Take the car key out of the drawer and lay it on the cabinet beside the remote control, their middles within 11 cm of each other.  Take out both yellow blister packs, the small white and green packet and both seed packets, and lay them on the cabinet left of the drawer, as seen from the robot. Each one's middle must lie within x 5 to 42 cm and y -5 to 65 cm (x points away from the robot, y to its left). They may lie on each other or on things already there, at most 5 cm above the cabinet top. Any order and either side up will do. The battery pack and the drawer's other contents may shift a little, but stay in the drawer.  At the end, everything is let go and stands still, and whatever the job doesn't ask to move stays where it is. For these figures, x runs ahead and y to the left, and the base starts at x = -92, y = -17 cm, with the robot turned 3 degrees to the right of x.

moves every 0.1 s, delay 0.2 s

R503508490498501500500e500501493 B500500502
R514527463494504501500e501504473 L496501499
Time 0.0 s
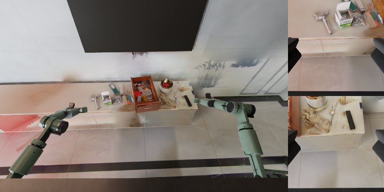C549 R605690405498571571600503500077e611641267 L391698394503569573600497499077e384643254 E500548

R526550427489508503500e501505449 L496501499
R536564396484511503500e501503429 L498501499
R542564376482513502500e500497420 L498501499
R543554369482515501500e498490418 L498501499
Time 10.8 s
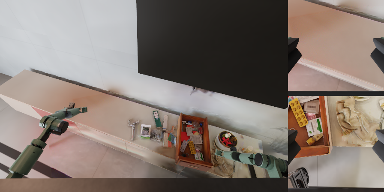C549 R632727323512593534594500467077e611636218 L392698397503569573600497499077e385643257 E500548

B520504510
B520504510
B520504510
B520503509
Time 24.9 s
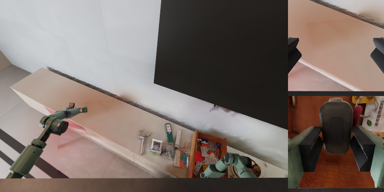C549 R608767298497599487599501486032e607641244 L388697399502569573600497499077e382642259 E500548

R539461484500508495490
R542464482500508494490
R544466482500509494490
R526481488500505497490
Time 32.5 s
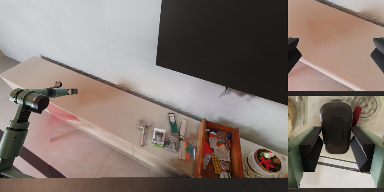C549 R697742256485596475596508472032e664613237 L385653396502569572600498499077e374640272 E500548

R498491503505501491490e489497467
R498490504505502492490e490496471
R499490502504502494490e491497477
R500492502503501496490e493497483
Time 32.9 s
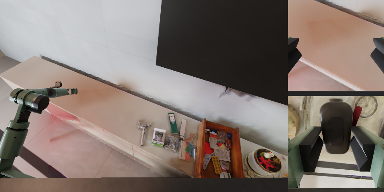C549 R697739258500599483595495470032e659613221 L385653396502569572600498499077e374640272 E500548

R499495501502501497490e496498490
R499498500e498499495
hold
hold
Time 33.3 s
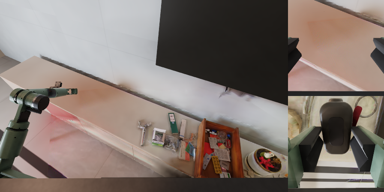C549 R697736259506599487594490468032e656612215 L385653396502569572600498499077e374640272 E500548

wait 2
R500502501
R500503501
R499504501
R499504501
R500503501
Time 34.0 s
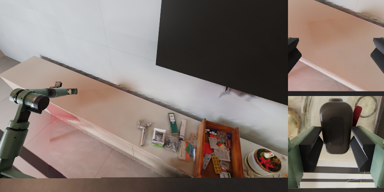C549 R697736259506599487594490468032e656612215 L385653396502569572600498499077e374640272 E500548

R500504501
R500504501
R500504500
R500504500
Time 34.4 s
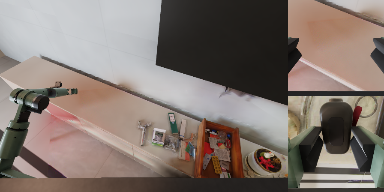C549 R697737259506599487594490467032e656613216 L385653396502569572600498499077e374640272 E500548

R500504500
R499504500
R499504500
R500504501
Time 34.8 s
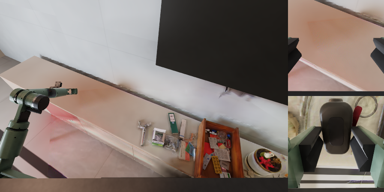C549 R697739259506599487594490467032e656613217 L385653396502569572600498499077e374640272 E500548

R500504501
R500504500
R500504500
R500504500
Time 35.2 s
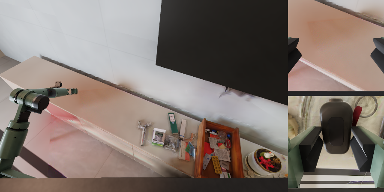C549 R697741260506599487594490467032e655614217 L385653396502569572600498499077e374640272 E500548

R500504501
R500504500
R499504500
R499504500
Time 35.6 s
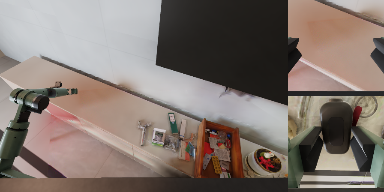C549 R697742259506599487594490467032e655615218 L385653396502569572600498499077e374640272 E500548

R500504501
R500504501
R500504500
R500504500
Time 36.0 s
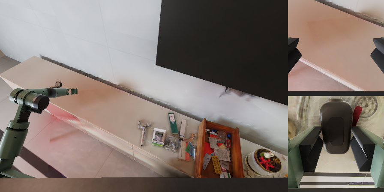C549 R697744260506599487594490467032e654616219 L385653396502569572600498499077e374640272 E500548

R499504500
R499504501
R500504500
R500504500
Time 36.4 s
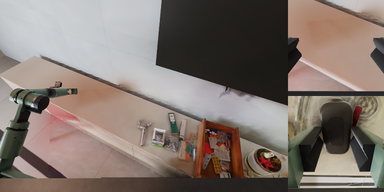C549 R697745259506599487594490467032e654616220 L385653396502569572600498499077e374640272 E500548

R500500500
R500500500
hold
R500500500
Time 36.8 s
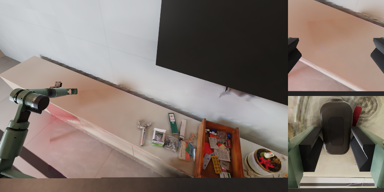C549 R697746260506599487594490468032e654617221 L385653396502569572600498499077e374640272 E500548

R500499500
hold
R499500500500500500514
R500500500500500500512
R500500500500500500509
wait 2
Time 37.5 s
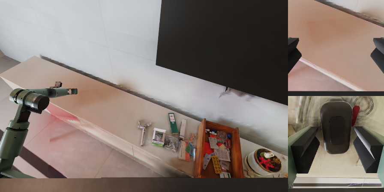C549 R697746260506599487594490468041e654617220 L385653396502569572600498499077e374640272 E500548

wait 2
R500486500
R500473499
R498467499
R496466502
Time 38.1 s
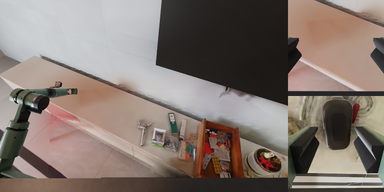C549 R696744260506599487594490468041e654616219 L385653396502569572600498499077e374640272 E500548

R490463506501495501510
R484460510503491502510
R479462513504490503508
R476465516504490503500
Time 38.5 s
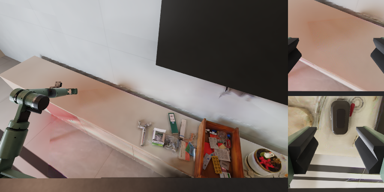C549 R694729262506599488595491470043e657609211 L385653396502569572600498499077e374640272 E500548

R473467518503490502500
R471469519503490502500
R469472520504490503500
R468474521504490503500
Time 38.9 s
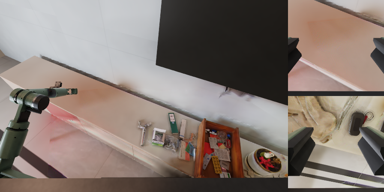C549 R684714269503600494599496485050e659602205 L385653396502569572600498499077e374640272 E500548

R482485512502494501500
R496496503
hold
hold
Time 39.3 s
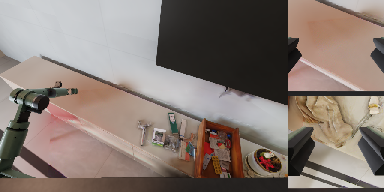C550 R681707274500600500600500497050e670602201 L394656392502569572600498500077e383643268 E500548

hold
R492504503e498506503
R472511512499500502500e492520511
R449518525498500503500e484537524
R431520539498500503500e476549536
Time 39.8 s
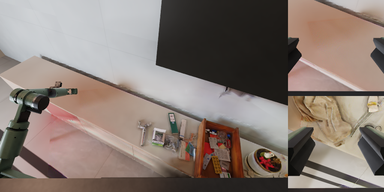C549 R671705277501600499600499497050e660601205 L385653396502569572600498499077e374640272 E500548

R422515549e470553545
R422507555501498499500e467549550
R431499554503498498500e468541550
R446494546503499498500e473529542
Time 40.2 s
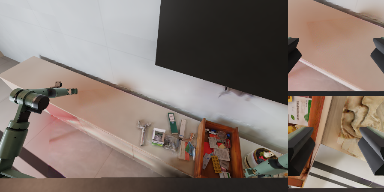C549 R642711293498600496600502496050e650619220 L385653396502569572600498499077e374640272 E500548

R467494529e483517528
R487497513e493507511
R497499503
hold
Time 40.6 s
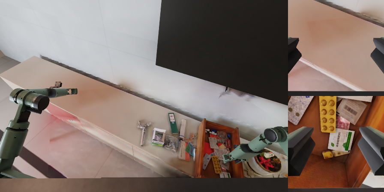C549 R622710309500600499600500498050e641630235 L385653395502569572600498499077e374640272 E500548

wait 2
R499508502e497502499
R495527508501501500500e490506503
R491547513e483510508
R488557513e479512512
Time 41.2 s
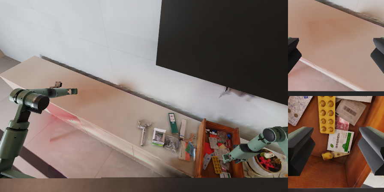C550 R632716307500600499600500497050e648635233 L394656392502569572600498500077e383643268 E500548

R487553509e479511512
R490535504500499500500e485507508
R495514502e494503504
R498502501
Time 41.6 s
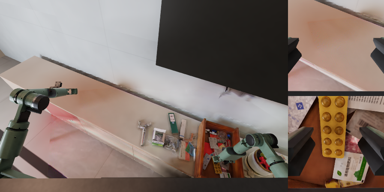C550 R628736310500600499600500496050e642638236 L394656392502569572600498500077e383643268 E500548

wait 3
R501502500
R502504500
R501504501
R501503501
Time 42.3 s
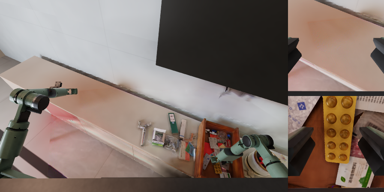C550 R626739311500600499600500497050e640639237 L394656392502569572600498500077e383643268 E500548

R501503501
R501504500
R500504500
R499504500
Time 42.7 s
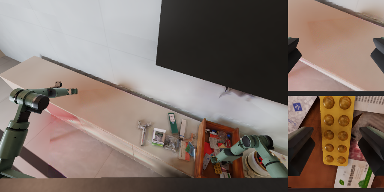C550 R627741311500600499600500497050e640639237 L394656392502569572600498500077e383643268 E500548

R499504500
R500504500
R500504500
R500504500
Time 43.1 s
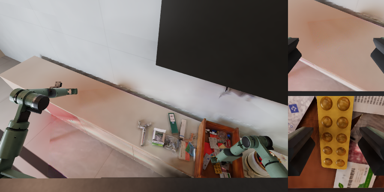C550 R627742311500600499600500497050e640639238 L394656392502569572600498500077e383643268 E500548

R500504500
R499504500
R499503500
R500503500
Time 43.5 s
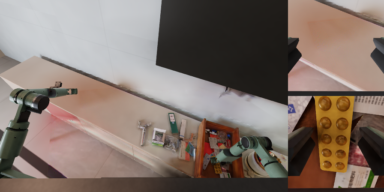C550 R627744311500600499600500497050e639640238 L394656392502569572600498500077e383643268 E500548

R500503500
R499504500
R499504500
R500503500
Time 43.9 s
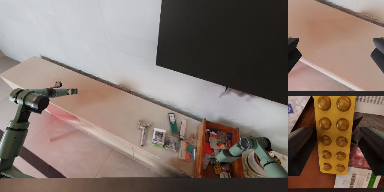C550 R627745311500600499600500497050e639640238 L394656392502569572600498500077e383643268 E500548

R500500500
R500500500
hold
hold
